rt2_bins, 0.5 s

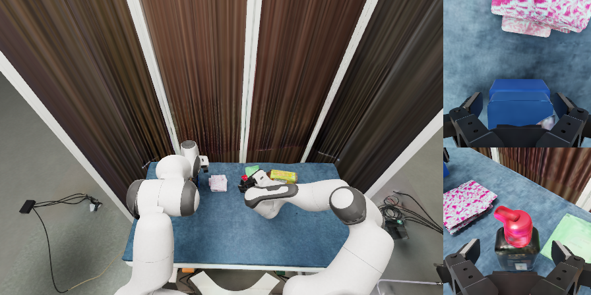R 635 -58 52, 57 51 -64, 67 -74 0, 85. L 651 232 27, 0 0 -100, -97 -23 0, 85. Camera -62 28 1162, 65 4 -76, 4 -100 -2

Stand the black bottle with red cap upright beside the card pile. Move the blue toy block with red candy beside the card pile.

0 103 105 175 128 128 128 0 129 128 187 128 128 128 0
